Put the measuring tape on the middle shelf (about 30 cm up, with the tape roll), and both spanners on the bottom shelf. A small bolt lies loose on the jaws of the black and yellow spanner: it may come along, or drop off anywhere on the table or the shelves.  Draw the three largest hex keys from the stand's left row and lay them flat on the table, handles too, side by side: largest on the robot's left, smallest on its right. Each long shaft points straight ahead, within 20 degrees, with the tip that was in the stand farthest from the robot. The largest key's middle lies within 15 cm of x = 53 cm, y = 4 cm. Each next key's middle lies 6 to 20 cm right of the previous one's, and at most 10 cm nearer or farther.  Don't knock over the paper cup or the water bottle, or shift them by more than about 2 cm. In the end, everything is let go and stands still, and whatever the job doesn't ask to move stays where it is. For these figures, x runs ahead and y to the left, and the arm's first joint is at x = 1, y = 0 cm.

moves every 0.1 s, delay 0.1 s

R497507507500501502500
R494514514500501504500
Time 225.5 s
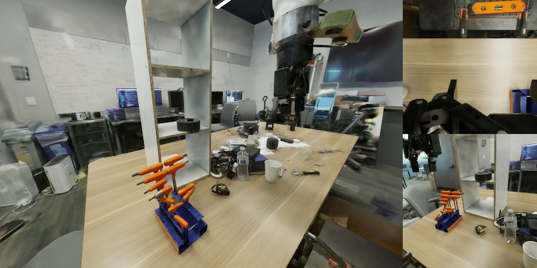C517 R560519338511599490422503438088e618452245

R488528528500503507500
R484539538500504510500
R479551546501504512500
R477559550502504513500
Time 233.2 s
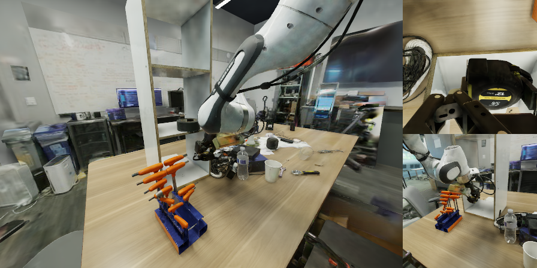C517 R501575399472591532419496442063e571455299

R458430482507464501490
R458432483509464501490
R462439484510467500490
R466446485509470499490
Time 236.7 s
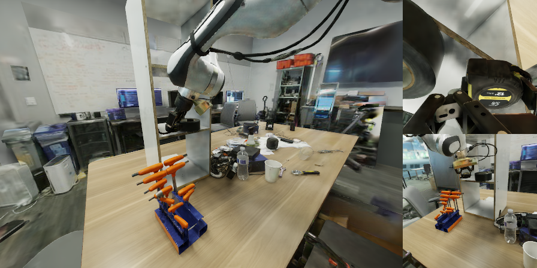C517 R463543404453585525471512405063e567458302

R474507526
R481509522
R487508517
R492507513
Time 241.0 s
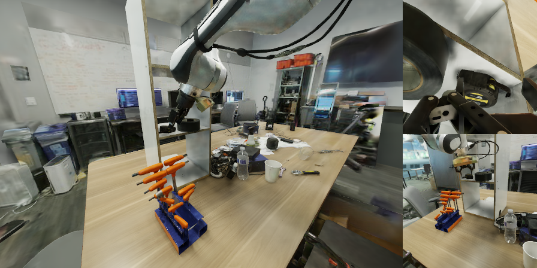C517 R469540401455586524467509406073e571455299

R520496458489515498495
R511500462484521497491
R505502466482524496495
R500503472481528495491
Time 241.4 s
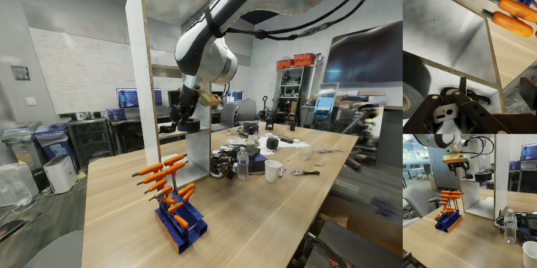C517 R474539388462591518451497413063e577451293

R497504477481530494495
R493503481481532493491
R489503484482533492495
R484506488483534492491
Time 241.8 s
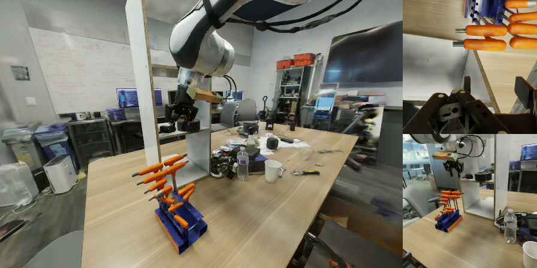C517 R475540379472596510429487430056e577451291

R479510490485535491495
R475514492486535490493
R473516493488536489500
R470517494490537489495
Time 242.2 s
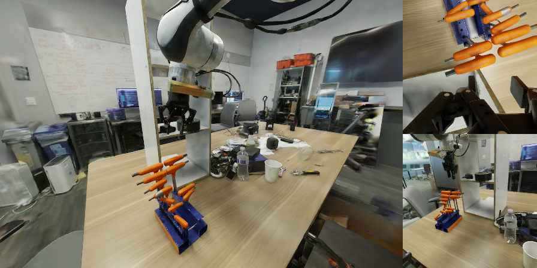C517 R473542372485599499407486467046e571453294

R469518494491537489500
R467519494493538489500
R466520494494538488500
R465521494496538488500
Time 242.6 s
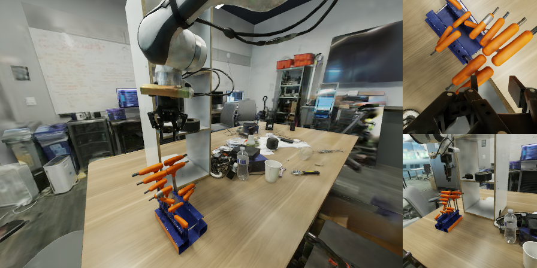C517 R467546367495600493400495506043e562458297

R464522494497538488500
R462523495499538488500
R462524495500538487500
R463523496501534489500
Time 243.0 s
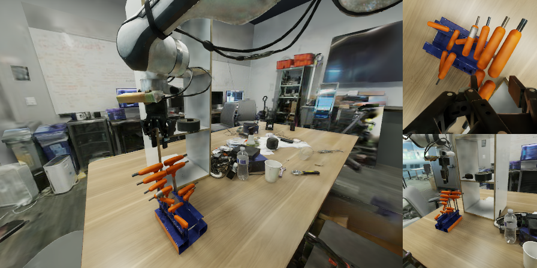C517 R460552362504599489411508544043e553465299

R464522497502530490500
R468518498502524492500
R471515499502519494500
R477510500501512497500
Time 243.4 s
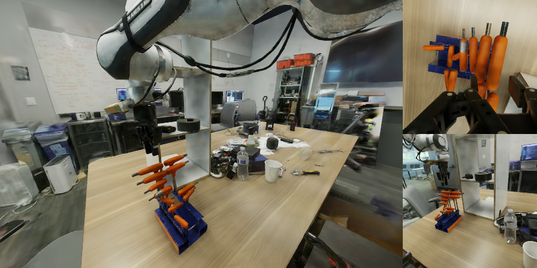C517 R455556361510599489426515565043e546472300

R481507501501506499500
R485504500
R487503499
R488503498
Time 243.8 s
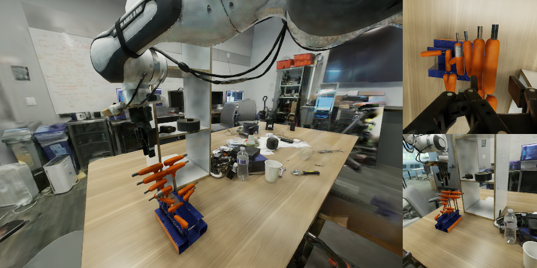C517 R452557361512599489431516571043e543475301

R488504498
R489505498
R492505499
R496503500
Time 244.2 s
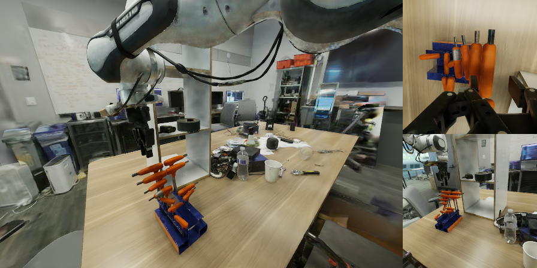C517 R450558361511599489431516571043e541477301

hold
R501499501
R502498501
R501498500
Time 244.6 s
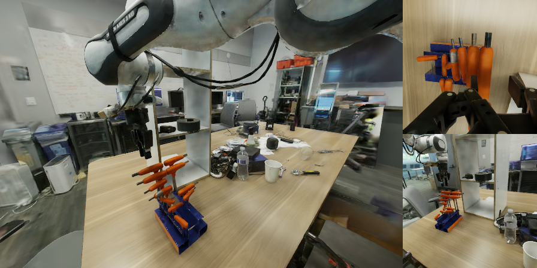C517 R449559361511599489431516571043e540478301

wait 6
R503510497499502500500
R504520494499505500500
R505531493499505500500
R505538494500505501500
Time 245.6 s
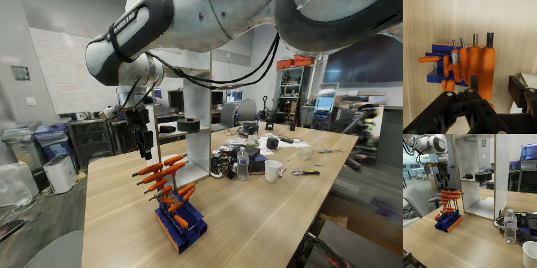C517 R450562360512598487433518572043e540478301

R503536495501503502500
R501532495502502502500
R499524495
R498518495
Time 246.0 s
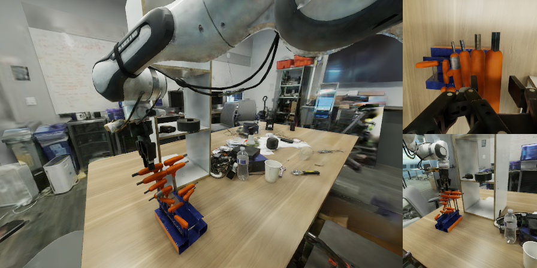C517 R452571359512598487435518574043e540478301

R498514495
R498512496
R498509497
R497506498
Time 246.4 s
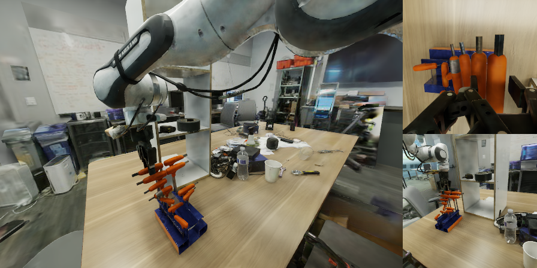C517 R452574359512598487435518574043e540478301

R497504498
R496504498
R497504498501501502460
R497504498501501502460
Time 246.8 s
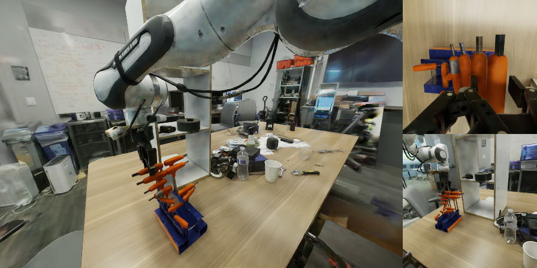C517 R452574359512598487435518574041e540478301

R498503498501500501460
R499503498501500501468
R500505498501500500475
R501504498501500500475
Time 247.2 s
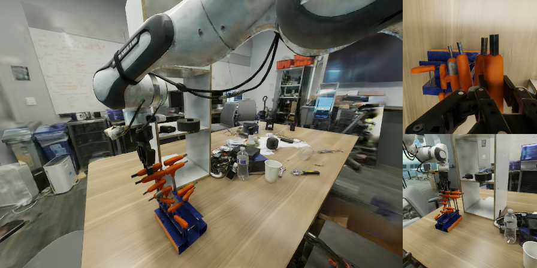C517 R451574358511599487435516574024e540478300

R501504498501500500475
R501504498
R501504499
R501504499
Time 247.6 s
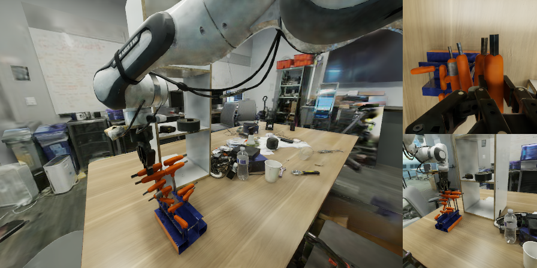C517 R451574358510599488435515575024e541477300

R501504499
R501504500
R501504500
R501504500
R501504500
R501504500
R501504500
R501504500
R501504500
R501504500
R501504500
R501504500
R501504500
R501504500
R502500501
R502496501499500500490
R502492501
R503488502
R503484502
R503479502
R503473502498500501490
R503468502
R503461502
R504457501
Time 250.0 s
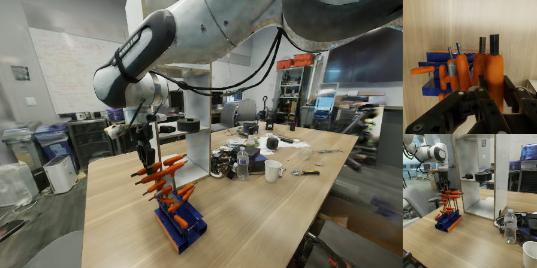C517 R451571358509599488435515575024e541476300

R504452501
R504450502
R503444503
R503439504
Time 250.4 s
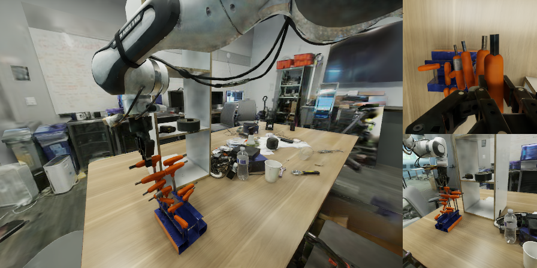C517 R451564358508599488435514575024e543474299

R503431504
R504425504
R504418504501500499490
R505414505
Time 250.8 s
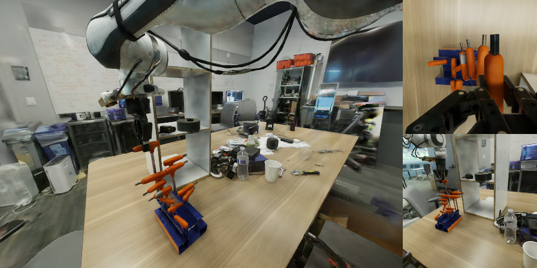C517 R451548357507599487435515574024e545472299

R506411506504500500490
R507409508505500500490
R513416512506500501490
R519422516507501502490
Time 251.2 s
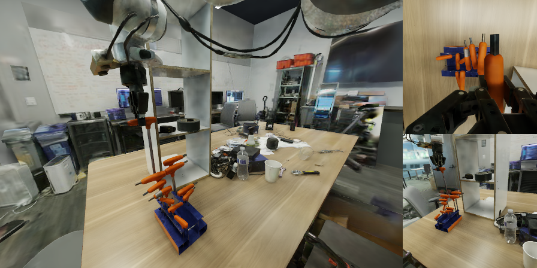C517 R450522357504599490434511575024e547470299

R529439523509502503490
R539452527510503503490
R548470529510503504490
R554483530510502505490
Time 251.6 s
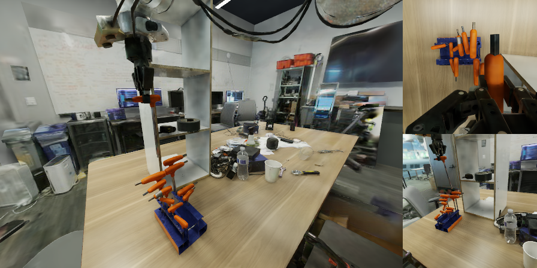C517 R456509365499600499437500577024e553465298

R559501528510501506490
R562513525510500506490
R561531520510500506490
R560544516509499507490
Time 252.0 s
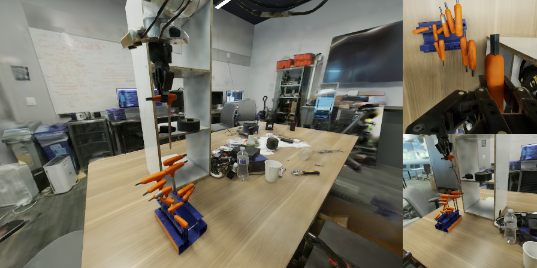C517 R469513376493599510441488579024e566455293

R554555511509499506490
R548560509508499506490
R542560507507499505490
R536558508507499505490
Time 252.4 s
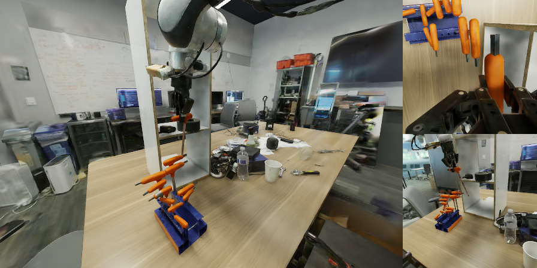C517 R481535379487598517443479579024e577450289

R532554508507499504490
R528551510507499504490
R523546508506499503490
R518543507505499503490
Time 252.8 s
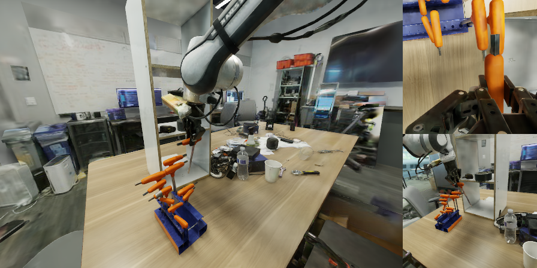C517 R489557379484596522444473579024e578450289

R512538504504499501490
R507535502503498501490
R504528496503499500490
R502522490503499500490
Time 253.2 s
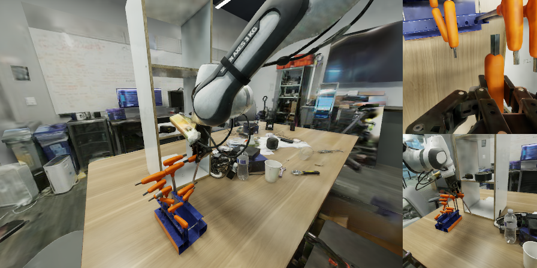C517 R494571375483596523444471578024e577450289

R503513484
R505507479
R508502477
R512499475
